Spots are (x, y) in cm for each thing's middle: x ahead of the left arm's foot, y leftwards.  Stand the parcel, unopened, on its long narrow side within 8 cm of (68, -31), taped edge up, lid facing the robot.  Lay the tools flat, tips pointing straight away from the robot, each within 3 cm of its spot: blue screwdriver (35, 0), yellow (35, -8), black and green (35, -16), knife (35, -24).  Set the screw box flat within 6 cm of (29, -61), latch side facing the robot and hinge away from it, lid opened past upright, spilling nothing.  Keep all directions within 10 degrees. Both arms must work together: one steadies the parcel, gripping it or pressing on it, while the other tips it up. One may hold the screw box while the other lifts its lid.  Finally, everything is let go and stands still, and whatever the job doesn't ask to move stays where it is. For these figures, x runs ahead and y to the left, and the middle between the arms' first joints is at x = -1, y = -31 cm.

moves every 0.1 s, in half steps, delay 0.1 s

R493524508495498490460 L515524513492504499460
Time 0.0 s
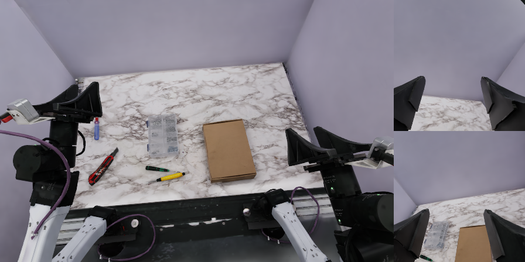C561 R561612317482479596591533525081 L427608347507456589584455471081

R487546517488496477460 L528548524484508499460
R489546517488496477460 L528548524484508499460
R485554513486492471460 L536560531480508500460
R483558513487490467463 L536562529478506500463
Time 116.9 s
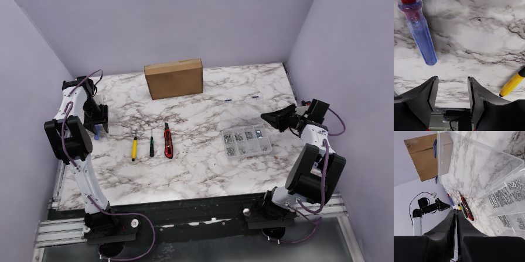C561 R566698380446547570526588461000 L388723378500600497598500518041

L469492512500500500500
L477490510
L479490516
L479492514
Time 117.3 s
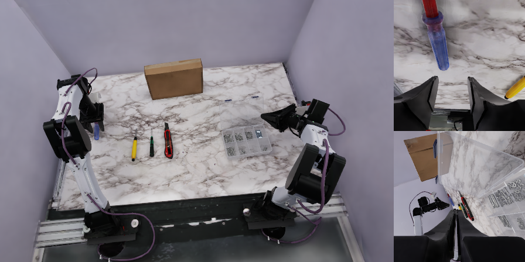C561 R566698380446547570526588461000 L383724380501600497598500519041

L479492510
L481492509500498500500
L481492511
L483492511
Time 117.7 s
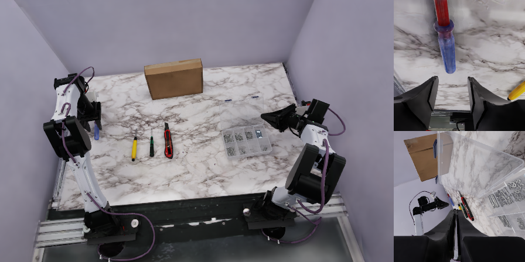C561 R566698380446547570526588461000 L380724382501600497598500519041

L489492509
L494492506
L500492502
L500490504
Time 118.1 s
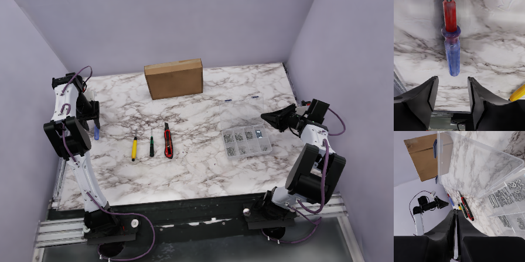C561 R566698380446547570526588461000 L378724383500600498598500519041

L500492504
L500492506
L500492506
L500494504
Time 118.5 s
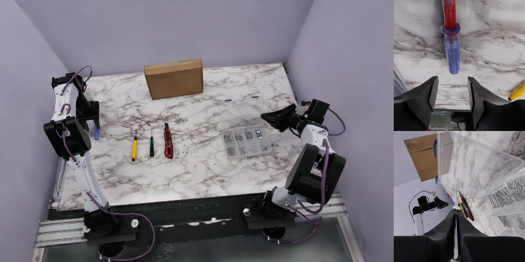C561 R566698380446547570526588461000 L378723383501600497598500519041

hold
hold
hold
hold
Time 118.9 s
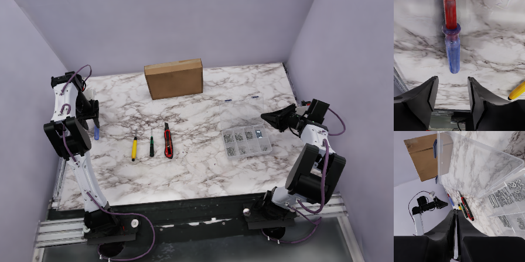C561 R566698380446547570526588461000 L378722383500600498598500519041

hold
L497526510504500500500
L492552519508500503500
L493574517506500502500
L495584510
L496570506502500500500
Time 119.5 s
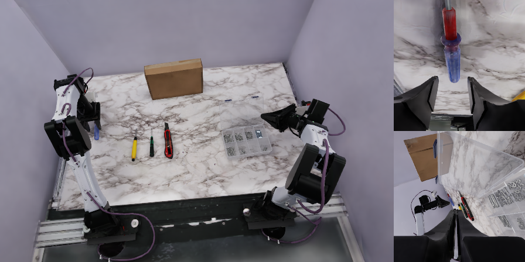C561 R566698380446547570526588461000 L378728384500600498598500519041

L498558500500500500500
L498536504
L498524500500500500495
L498516500
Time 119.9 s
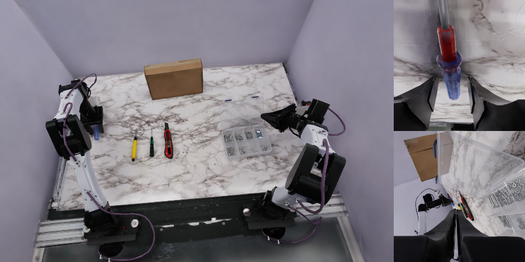C561 R566698380446547570526588461000 L378735384501600498598500519041

L498514498
L498512498
L498512498
L498510498
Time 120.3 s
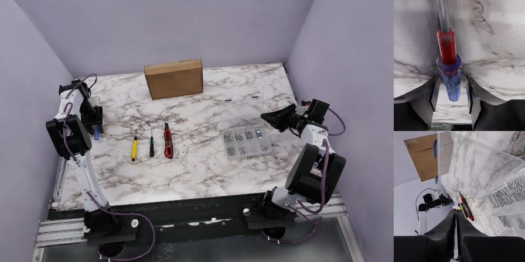C561 R566698380446547570526588461000 L378736384501600498598500519037

L500510496500500500473
L500510496500500500473
L498510496500500500481
L498510496498500500489
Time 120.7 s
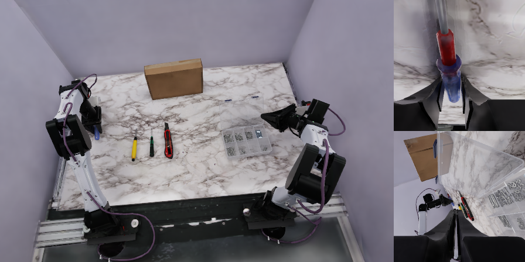C561 R566698380446547570526588461000 L378736384501600499598499519022

L498508496498500500489
L498508496498500500489
L498494496
L498480496
L496460496
L498440496
L496420500
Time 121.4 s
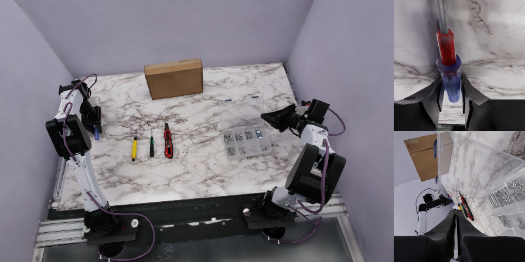C561 R566698380446547570526588461000 L378735384502600498598499519022

L498408500
L498428498
L501454490
L503478484494500500490
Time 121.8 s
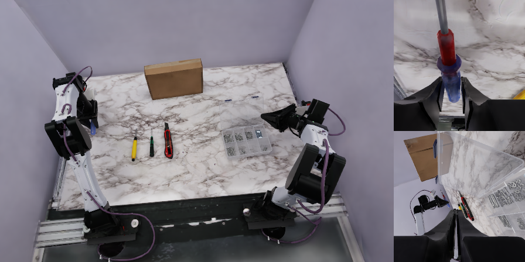C561 R566698380446547570526588461000 L377725386501600501598499519022

L501486486
L501486492
L500486494
L500486496
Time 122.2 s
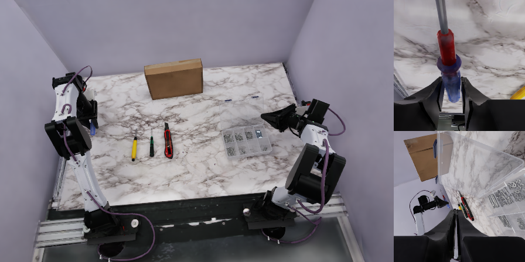C561 R566698380446547570526588461000 L378725384501600498598499519022

L498486500
L498488504
L498490506
L498494504
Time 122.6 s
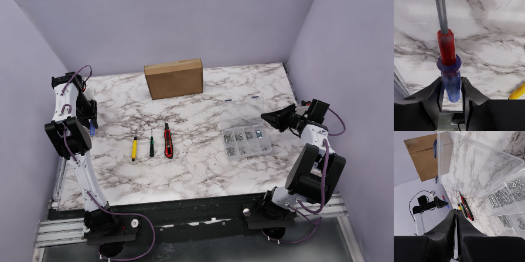C561 R566698380446547570526588461000 L378724384501600498598499519022

hold
hold
hold
hold
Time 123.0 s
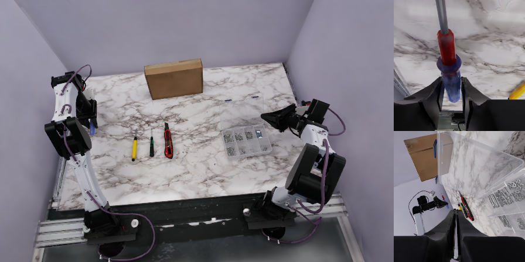C561 R566698380446547570526588461000 L378723384501600498598499519022

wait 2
L517500481
L537500461500502500490
L555498442
L560478448510504503490
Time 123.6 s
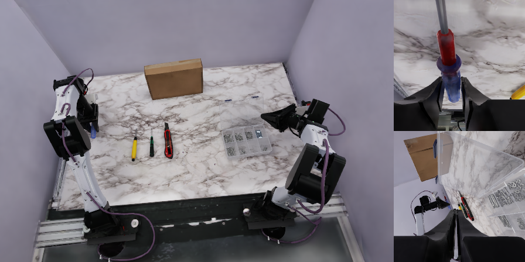C561 R566698380446547570526588461000 L380727378503600492598499519022

L563464467520506506490
L565468469520506506490
L565480463516504503490
L564492455512502503490
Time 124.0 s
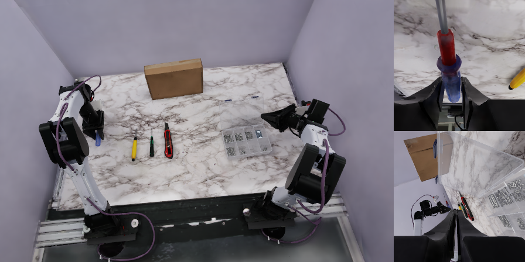C561 R566698380446547570526588461000 L389723369502600493599499514022

L564496449510500503490
L564494449510500503490
L564496451510500503490
L562500455510500501490
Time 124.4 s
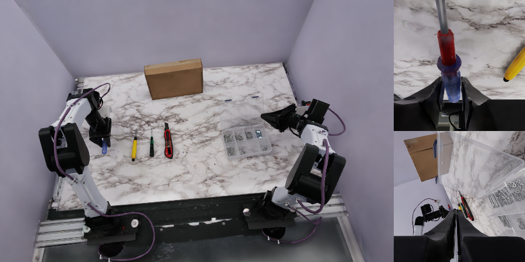C561 R566698380446547570526588461000 L398723360501600494599499511022

L545504467510498501490
L530520480508498501490
L519532489508496501490
L517540491506498500490
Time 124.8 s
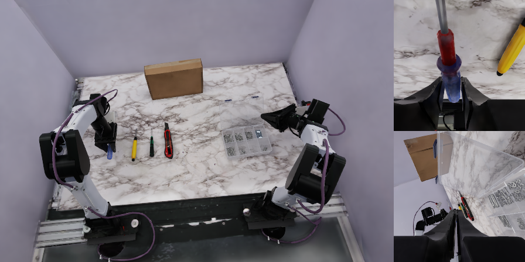C561 R566698380446547570526588461000 L404724355501600495600500510022

L519538491
L516524495506498500490
L512524497506498500490
L510524497
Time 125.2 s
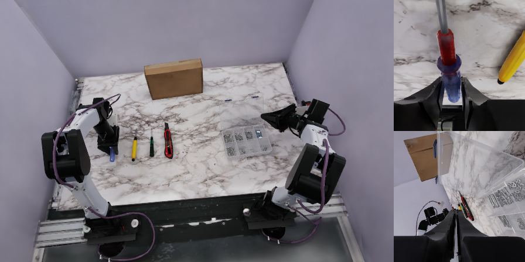C561 R566698380446547570526588461000 L405729354501600497600500510022

L508526495
L509528493
L509530491
L511532489
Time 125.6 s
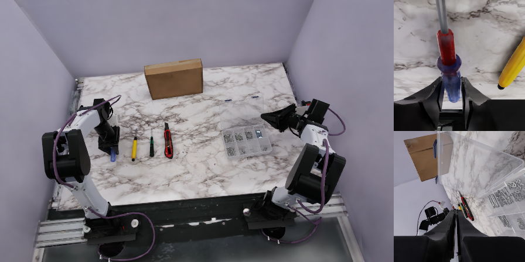C561 R566698380446547570526588461000 L405731355500600499600500510022

L511528489
L509524489
L509522487
L511520487
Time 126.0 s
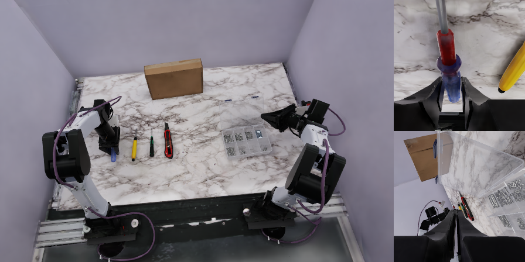C561 R566698380446547570526588461000 L405732355500600500600500510022

L511520485
L511520485
L509518485
L507512492
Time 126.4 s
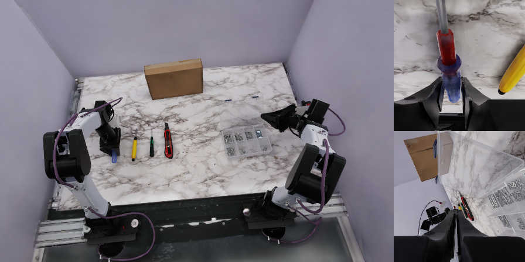C561 R566698380446547570526588461000 L405733354500600499599500510022

L502504498
hold
hold
hold
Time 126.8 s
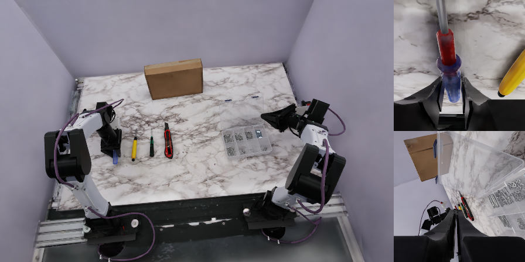C561 R566698380446547570526588461000 L406734353500600498599500511022

hold
L500500498500500500524
L500498498500500500524
L500498500500500500520
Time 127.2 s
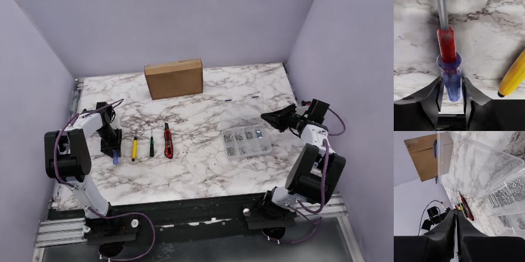C561 R566698380446547570526588461000 L406734353500600498599500511034

hold
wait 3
L501470490496500500500
L502444480490500499500
L501418484496500500500
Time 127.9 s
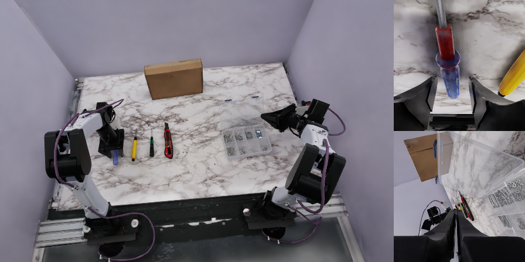C561 R566698380446547570526588461000 L406734352501600497599500511044

L500396496506500500500
L500382506518500501500
L501380510526500502500
L517392507526500502491
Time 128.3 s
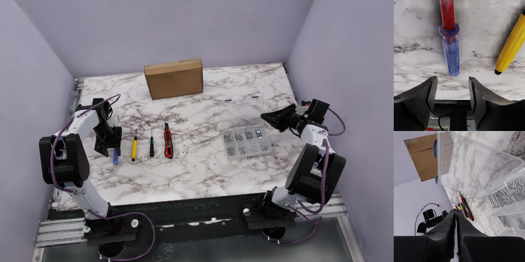C561 R566698380446547570526588461000 L406723351500600498599500511044

L534406505526500502491
L554432506524500502494
L558452508524500502500
L552468508520498502500
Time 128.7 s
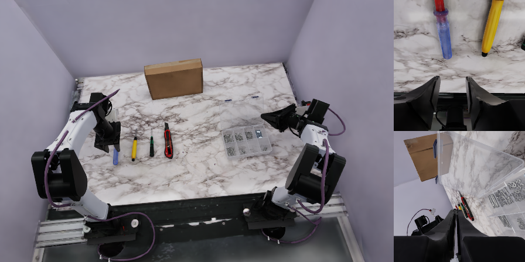C561 R566698380446547570526588461000 L412712350499600508600500509036

L530482506514496501500
L522492506512494501500
L517496507512494501500
L521496508514496501500
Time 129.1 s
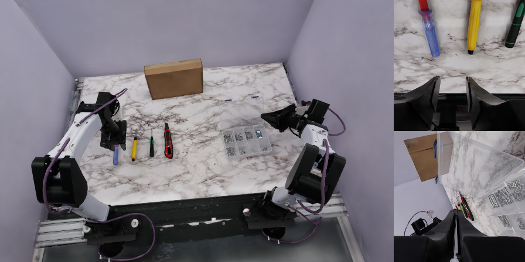C561 R566698380446547570526588461000 L418710350499599513600500509036

L523490510516496501500
L519488512516496501500
L517490513516496501500
L517492513514496501500
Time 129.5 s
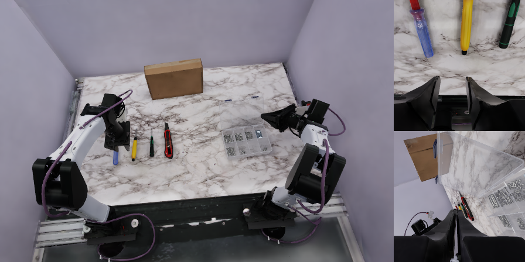C561 R566698380446547570526588461000 L422710350498599516600500509036

L513492511514498501500
L509490511512498501500
L503490510512498501500
L499490512510498501500
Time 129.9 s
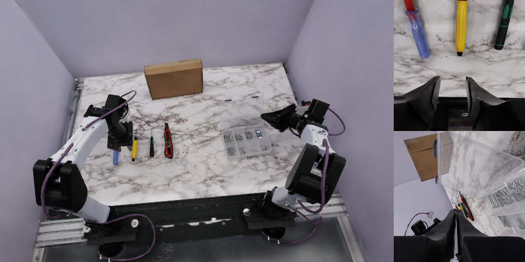C561 R566698380446547570526588461000 L424710350498598518600501510036

L499490510510498501500
L499490510508498501500
L499490510508498501500
L499492508508500499500
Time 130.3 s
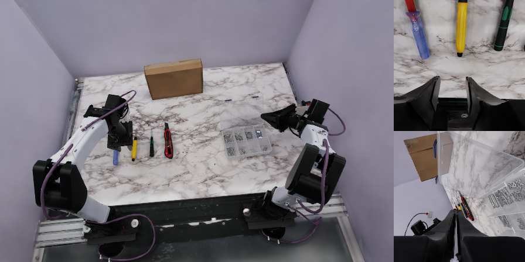C561 R566698380446547570526588461000 L424710351497598519599501511036

L500494506
L500498504
hold
hold
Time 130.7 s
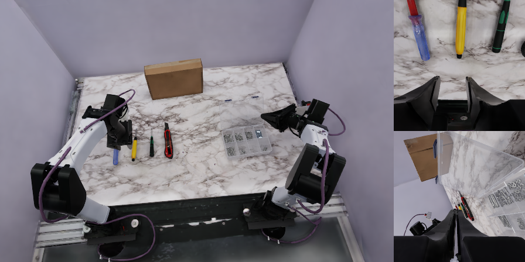C561 R566698380446547570526588461000 L424709352497597523599500511036

hold
hold
R500500500500500500540
R500500500500500500540
R500500500500500500532
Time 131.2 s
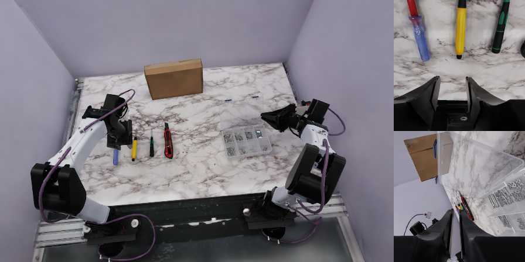C561 R566698380446547570526588461022 L424709352498597523599500511036

hold
hold
hold
hold
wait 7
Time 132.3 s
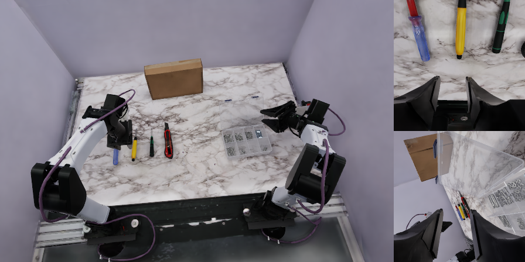C561 R566698380446547570526588461039 L424709352497597523599500510036

hold
hold
hold
hold
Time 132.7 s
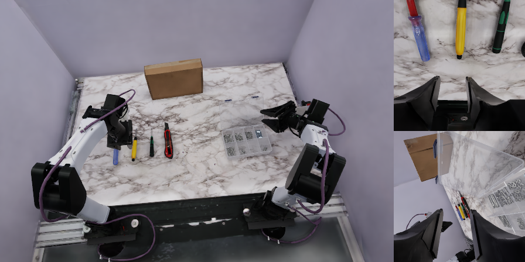C561 R566698380446547570526588461039 L424709352497597523599500510036

hold
hold
hold
hold
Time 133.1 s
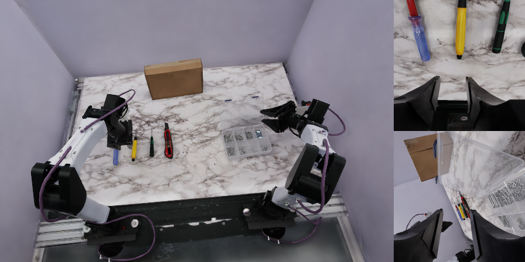C561 R566698380446547570526588461039 L424709352497597523599500510036

done
